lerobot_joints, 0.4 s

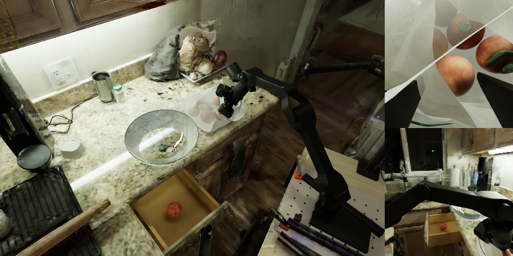R joints -26 142 127 -56 -18 -34, 522 -197 50, 42 14 -90, 19 -98 -6, 78. Camera 169 588 825, 38 -58 -72, -83 -55 0
{"j1.pos": -26.2, "j2.pos": 141.6, "j3.pos": 127.4, "j4.pos": -56.4, "j5.pos": -18.2, "j6.pos": -33.5, "grip.pos": 90}

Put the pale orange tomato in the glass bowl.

{"j1.pos": -25.8, "j2.pos": 142.7, "j3.pos": 126.9, "j4.pos": -54.2, "j5.pos": -18.1, "j6.pos": -33.1, "grip.pos": 73}
